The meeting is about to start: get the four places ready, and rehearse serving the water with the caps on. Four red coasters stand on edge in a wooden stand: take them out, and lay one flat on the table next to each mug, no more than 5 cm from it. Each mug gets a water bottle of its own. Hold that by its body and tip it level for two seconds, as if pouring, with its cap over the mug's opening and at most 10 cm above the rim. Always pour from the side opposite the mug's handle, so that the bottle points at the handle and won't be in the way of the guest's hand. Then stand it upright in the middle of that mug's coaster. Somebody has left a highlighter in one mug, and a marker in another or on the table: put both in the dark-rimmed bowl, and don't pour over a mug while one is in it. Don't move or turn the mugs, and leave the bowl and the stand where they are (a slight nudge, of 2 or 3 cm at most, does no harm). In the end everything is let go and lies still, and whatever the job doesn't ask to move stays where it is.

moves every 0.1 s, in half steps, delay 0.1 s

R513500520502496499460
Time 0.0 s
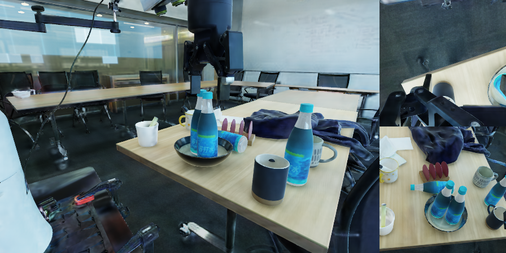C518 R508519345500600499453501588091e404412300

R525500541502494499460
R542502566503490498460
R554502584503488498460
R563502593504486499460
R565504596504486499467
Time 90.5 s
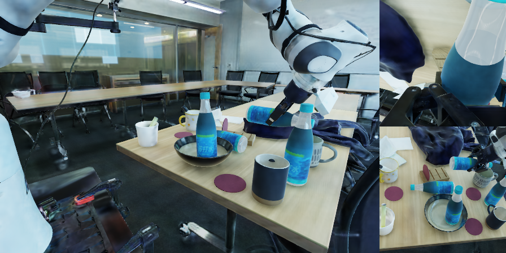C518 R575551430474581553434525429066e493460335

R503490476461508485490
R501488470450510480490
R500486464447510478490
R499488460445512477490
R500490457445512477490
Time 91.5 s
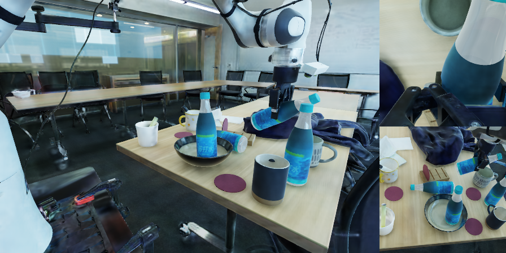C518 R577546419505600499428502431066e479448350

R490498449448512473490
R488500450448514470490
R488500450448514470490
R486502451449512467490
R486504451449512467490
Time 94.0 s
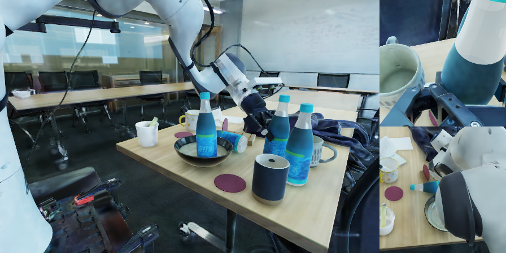C518 R572558397542558430415498447066e465458374

R511512512495498496490
R507510510
R502506506
hold
hold
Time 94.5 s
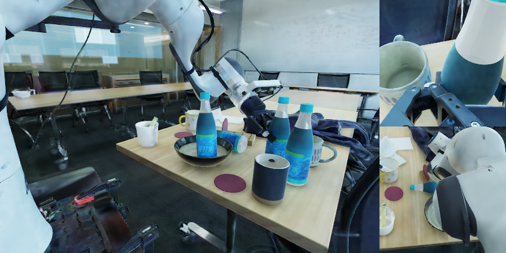C518 R573559399544555429416499446066e465461375

R498498497
R499498496
R499500496
R498500497
hold
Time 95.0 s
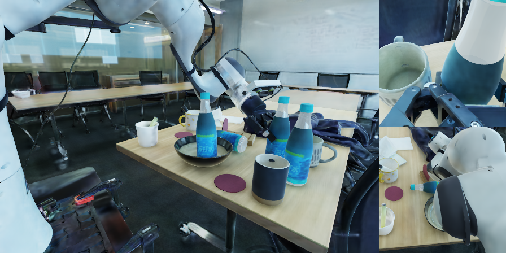C518 R573559399544556429415499447066e466461375

R496498501
R496498501
R496498501
R497498499
R497498499
R497498499
R497498499
hold
R498498497
R498498497
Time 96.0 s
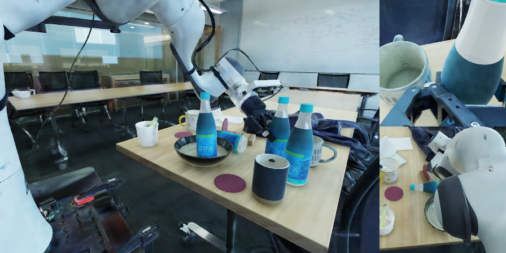C518 R573559399543556429415498447066e466461375

R498498497
R498502497
R498504497
R498504497
R498504497
R499504498500500500525
R499504498500500500525
R499504498500500500525
R499504498500500500516
R499502498500500500507
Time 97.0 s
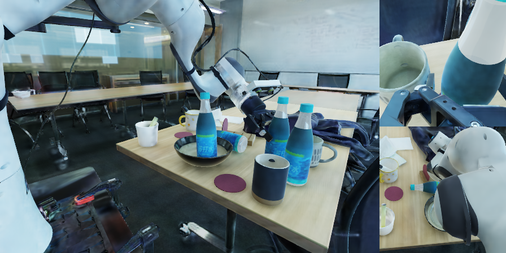C518 R573559399543556429415498447087e466461375

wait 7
R491490516
R481480532501498497500
R464458558
R451440577
R435438575500504500500
